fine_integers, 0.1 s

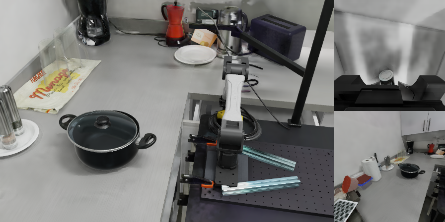R -34 -495 -162, 7 -37 -93, 0 -93 37, 54. Camera 57 845 884, 14 -80 -58, -99 -17 0
-3396,-49481,-16214,27646,213,917,5401

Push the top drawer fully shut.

-3288,-48041,-13724,28223,96,908,5364
